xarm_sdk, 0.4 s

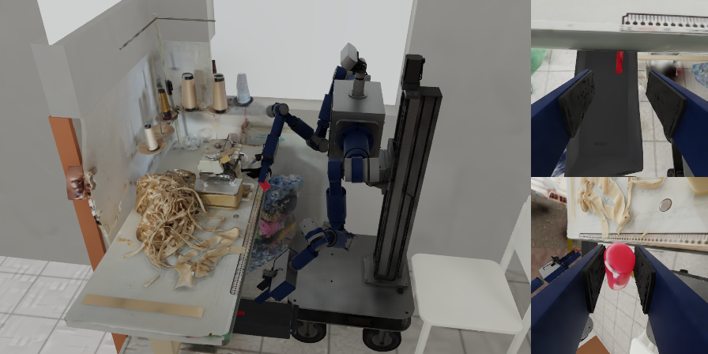R 343 99 168, 19 69 -70, 8 -72 -69, 25. L 279 558 27, 60 0 -80, 1 -100 0, 50. Camera 113 1616 1232, 12 -82 -56, -99 -14 0
right.set_servo_cartesian([342.5, 98.6, 167.6, -135.6, -10.9, -4.2])
right.set_gripper_position(244)
left.set_servo_cartesian([279.4, 557.6, 26.8, 179.9, -37.0, 0.4])
left.set_gripper_position(496)

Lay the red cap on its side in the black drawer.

right.set_servo_cartesian([331.2, 119.3, 177.1, -133.0, -9.7, -3.1])
right.set_gripper_position(0)
left.set_servo_cartesian([279.3, 557.7, 26.7, 179.9, -37.0, 0.4])
left.set_gripper_position(489)
